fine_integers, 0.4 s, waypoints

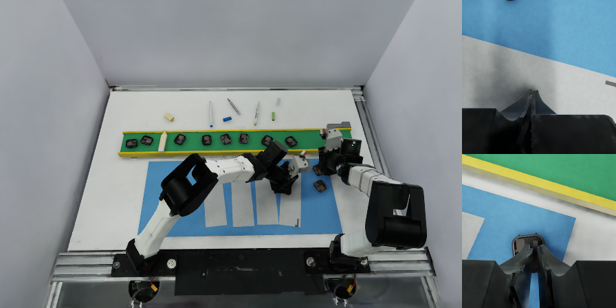R 342 -313 39, 68 18 -71, 26 -97 0, 3. L 244 -184 22, -11 -76 -64, -96 -8 26, 0. Camera -162 26 962, 52 0 -86, -1 -100 -1
34237,-31255,3858,-27939,-3653,-11401,311,24444,-18374,2213,18038,-14784,5599,0

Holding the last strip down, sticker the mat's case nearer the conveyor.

33852,-31078,2966,-28025,-3587,-11214,0,24055,-18084,1631,18149,-14853,5227,0
